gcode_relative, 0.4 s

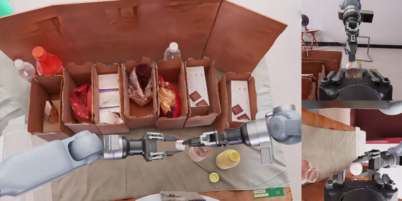R 267 -67 276, -9 86 -50, -5 49 87, 54. L 264 -39 259, 9 -96 -26, -100 -9 1, 34. Camera 119 50 1172, 31 1 -95, 2 -100 0

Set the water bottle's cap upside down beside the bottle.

T1 G91 G1 X1.7 Y-9.4 Z3.8 A-7.5 B8.0 C-6.9 S54.5
T2 G91 G1 X-19.8 Y-7.8 Z-38.2 A8.8 B-4.5 C-2.0 S0.0
